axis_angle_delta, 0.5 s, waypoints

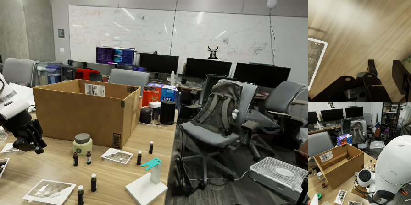R 423 168 108, 33 -21 -92, 84 50 19, 22. Camera 27 -302 449, 95 17 -27, 20 -97 9

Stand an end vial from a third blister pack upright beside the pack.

position: -1.9 5.9 -0.2; rotation: -0.19 -0.98 0.09 3.6; gripper: 2.3
